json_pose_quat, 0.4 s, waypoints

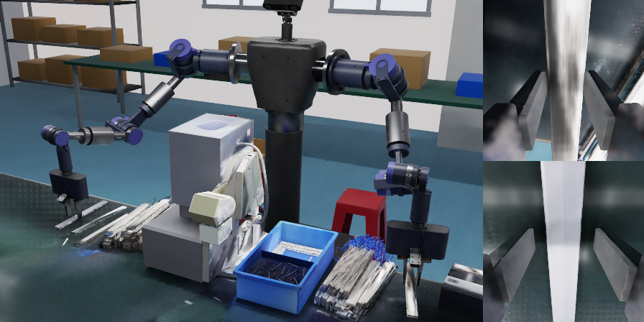R 599 -574 21, -6 0 -100, 0 -100 0, 46. L 553 661 79, -1 0 -100, 24 -97 0, 28. Camera 1900 838 899, -83 -44 -34, -47 88 0
{"right": {"position": [0.599, -0.574, 0.021], "rotation": [0.001, -1.000, -0.002, 0.030], "gripper": 0.046}, "left": {"position": [0.553, 0.661, 0.079], "rotation": [0.000, 0.993, 0.119, -0.003], "gripper": 0.028}}

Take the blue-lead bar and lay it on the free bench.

{"right": {"position": [0.599, -0.575, 0.029], "gripper": 0.045}, "left": {"position": [0.556, 0.657, 0.090], "rotation": [0.008, 0.993, 0.119, 0.002], "gripper": 0.010}}
